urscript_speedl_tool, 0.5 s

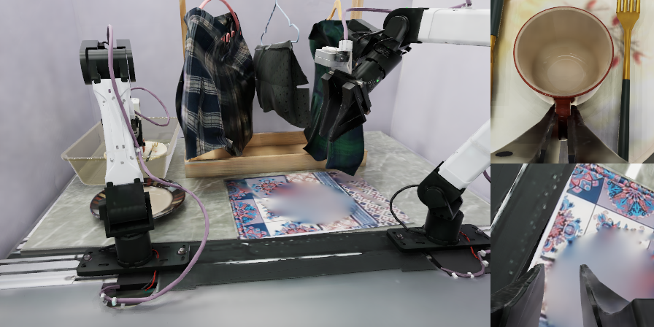R 168 207 658, -71 61 -35, -53 -14 83, 28. L -363 386 1041, -17 46 87, 98 -1 19, 7. Camera 439, 0 39 92, 100 0 0

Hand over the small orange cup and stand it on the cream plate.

speedl(in_tool([0.000, 0.000, 0.000, 0.00, 0.00, 0.00]), a=5) # right
rq_move(174) # right
speedl(in_tool([0.000, 0.001, 0.001, 0.00, 0.00, 0.00]), a=5) # left
rq_move(255) # left
